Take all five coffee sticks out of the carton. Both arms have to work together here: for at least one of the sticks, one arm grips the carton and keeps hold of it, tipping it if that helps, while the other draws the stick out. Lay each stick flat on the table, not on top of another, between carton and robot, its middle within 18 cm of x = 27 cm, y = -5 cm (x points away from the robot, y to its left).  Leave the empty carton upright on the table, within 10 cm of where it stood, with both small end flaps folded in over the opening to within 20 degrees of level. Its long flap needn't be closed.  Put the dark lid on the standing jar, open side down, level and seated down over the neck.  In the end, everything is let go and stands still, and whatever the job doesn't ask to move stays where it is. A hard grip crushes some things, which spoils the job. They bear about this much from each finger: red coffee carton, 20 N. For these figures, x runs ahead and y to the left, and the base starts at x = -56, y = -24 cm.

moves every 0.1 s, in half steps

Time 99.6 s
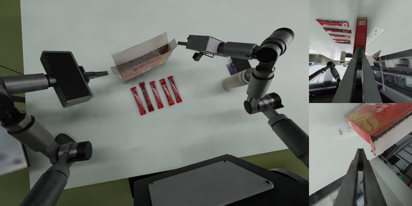C580 R546641332447573544416447486000e624635267 L475641297566567533455500589000e442636224 E500537

R478494489 L522492511
R478496489 L522492511
R478496489 L522496511
R478496489 L522498511
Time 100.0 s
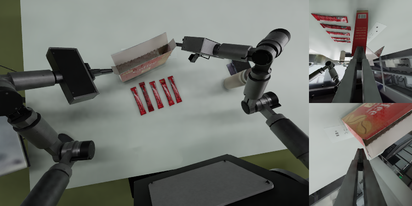C580 R542640330447573544416447486000e621635267 L480640299566568533455500589000e445635226 E500537

R478498489 L522498511
R478500489 L522498511
R478504489 L522504511
R480508489 L520508511
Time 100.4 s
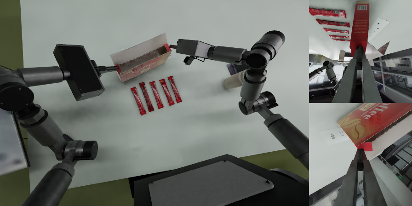C580 R537640327447572544416447485000e618635266 L485640302566567533455500589000e447635227 E500537

R481510492 L518510510
R479512491 L520512511
R491498496 L509498504
R504482499 L497484495
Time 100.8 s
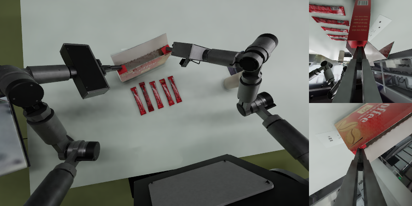C580 R535642326447573544416448485000e616635265 L488641303566568533455500589000e449634227 E500537

R510476502 L491478494
R509476504 L491476494
R509478504502500500540 L491476496500500500540
R511478505502500500540 L491476496500500500540
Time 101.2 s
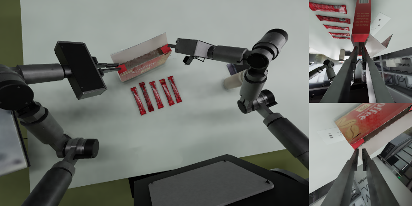C580 R536637326447572544416448485015e615633268 L486635302566567533455501589015e448632230 E500537

R511478505500500500531 L491478494500500500531
R509478504500500500518 L491478494500500500518
R509476504500500500505 L491478496500500500505
R509476504 L493476496
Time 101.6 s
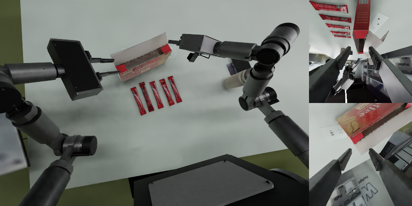C580 R538632327447572544416448485039e615631270 L484631301566567533455501589040e447631232 E500537

R506486501 L497486497e508492508
R502496500 Le512498503
hold
hold
